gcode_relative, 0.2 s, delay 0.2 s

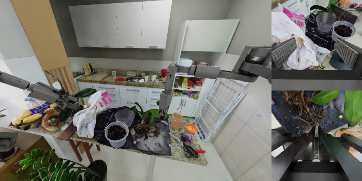R 511 -186 147, 0 1 -100, 75 -66 0, 0. L 507 346 262, 36 -61 -71, -86 -51 -1, 79. Base. Camera 51 -2 594, 88 -1 -47, -1 -100 1

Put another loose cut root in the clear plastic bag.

T1 G91 G1 X1.0 Y-2.4 Z-12.2 A0.0 B0.0 C0.0 S20.0
T2 G91 G1 X0.0 Y0.0 Z0.0 A0.0 B0.0 C0.0 S80.6
